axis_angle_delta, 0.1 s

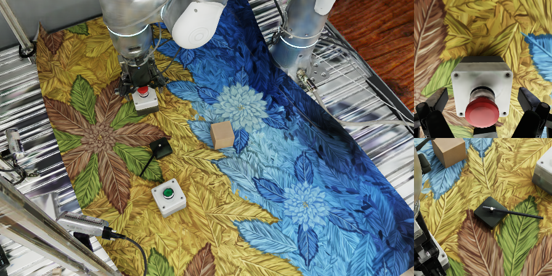R 492 -76 54, 0 0 -100, -98 19 0, 91. Camera 641 545 987, -24 -39 -89, -88 47 4

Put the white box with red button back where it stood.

position: -0.1 0.0 -0.7; rotation: 0.19 -0.98 -0.01 0.1; gripper: 8.0
